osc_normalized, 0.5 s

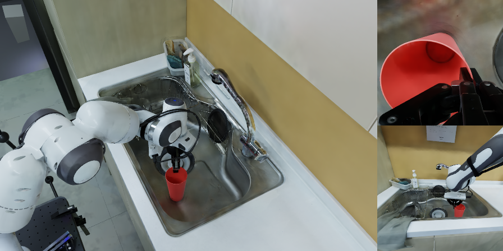R 601 168 -61, -9 -14 -99, 40 90 -16, 4. Camera 273 -499 1059, 33 57 -75, 87 -49 1

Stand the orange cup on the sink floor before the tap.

[0.011, -0.007, 0.114, 0.000, 0.000, 0.000, 0.99]
